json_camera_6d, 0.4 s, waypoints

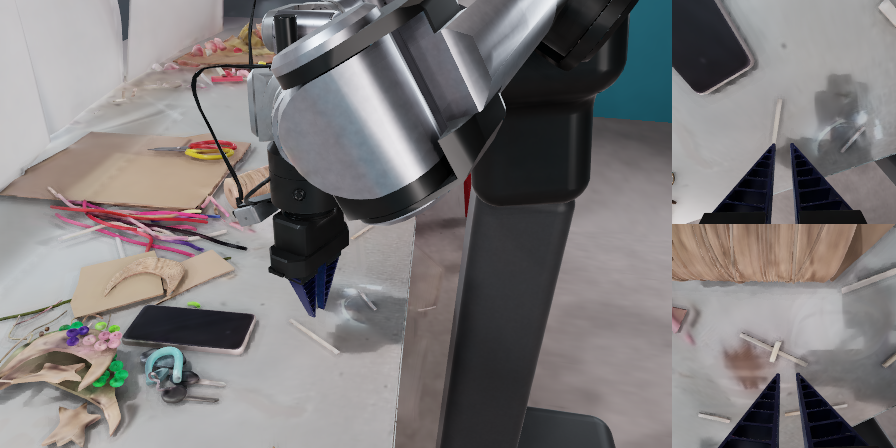R -39 -51 1043, 0 87 50, 75 -33 58, 20. L -27 108 764, -1 86 50, 58 -41 71, 19. Camera 520, 0 -87 -50
{"right": {"position": [-0.039, -0.051, 1.043], "rotation": [-0.666, -0.374, 0.645, 0.746, -0.332, 0.577], "gripper": 0.020}, "left": {"position": [-0.027, 0.108, 0.764], "rotation": [-0.815, -0.296, 0.498, 0.580, -0.405, 0.707], "gripper": 0.019}}

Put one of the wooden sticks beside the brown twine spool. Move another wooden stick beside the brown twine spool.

{"right": {"position": [-0.052, -0.037, 1.039], "rotation": [-0.356, -0.463, 0.812, 0.935, -0.176, 0.309], "gripper": 0.019}, "left": {"position": [-0.028, 0.121, 0.760], "rotation": [-0.708, -0.357, 0.609, 0.706, -0.353, 0.614], "gripper": 0.018}}
